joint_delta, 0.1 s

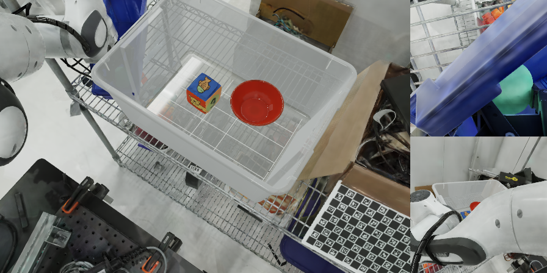R joints 28 60 -3 -74 -5 132 129, 660 308 38, 1 -10 -99, 99 -15 3, 52. Camera 327 -255 903, 34 24 -91, 58 -81 0

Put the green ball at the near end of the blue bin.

R513516485521487502516460
